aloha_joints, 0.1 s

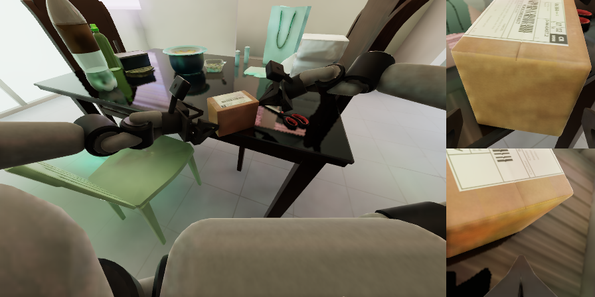R joints 41 125 82 -124 76 11 -42, 501 -63 60, 30 74 -61, 91 -2 42, 0. L joints -83 88 -96 -128 69 -13 -21, 419 107 51, 54 -79 -29, -82 -57 0, 89. Torso joints 320. Base. Camera 64 60 292, 70 0 -72, 0 -100 0
[-1.444, 1.542, -1.669, -2.234, 1.196, -0.224, -0.359, 0.99, 0.722, 2.178, 1.429, -2.165, 1.329, 0.190, -0.739, 0.00, 0.320, 0.000, 0.000, 0.000]

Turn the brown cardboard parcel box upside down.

[-1.430, 1.510, -1.662, -2.208, 1.196, -0.226, -0.354, 0.99, 0.705, 2.181, 1.391, -2.181, 1.328, 0.172, -0.719, 0.00, 0.320, 0.000, 0.000, 0.000]
